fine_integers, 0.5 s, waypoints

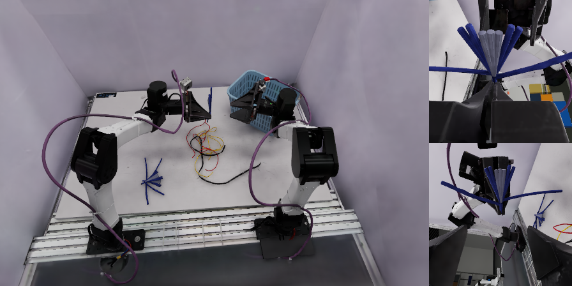R 376 -158 261, 36 93 3, 23 -5 -97, 81. L 366 -60 249, 2 -100 -9, -26 -9 96, 3. Camera -186 -46 864, 57 -4 -82, -8 -100 -1
37602,-15758,26096,-15537,1054,-4804,8052,36551,-5976,24872,16531,-2045,2209,310

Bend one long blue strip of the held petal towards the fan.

37800,-14529,26162,-14978,2073,-4548,8112,37317,-7772,25798,15860,-989,2064,0
